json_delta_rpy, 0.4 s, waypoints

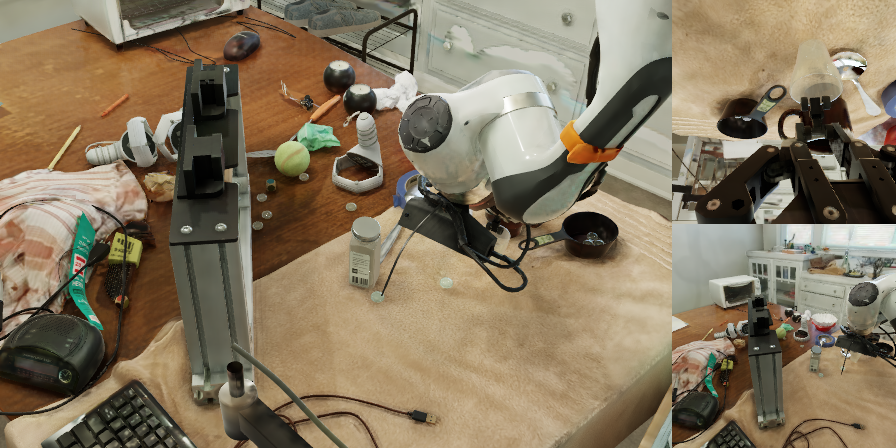R 415 -126 113, -4 -64 -76, 100 -5 -1, 24. Camera 33 787 879, 46 -62 -64, -80 -60 0

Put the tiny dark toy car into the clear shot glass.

{"arm": {"position": {"x": 1.8, "y": -1.6, "z": 1.7}, "rotation": {"roll": -2.9, "pitch": -0.2, "yaw": 1.2}, "grip": 0.00}}
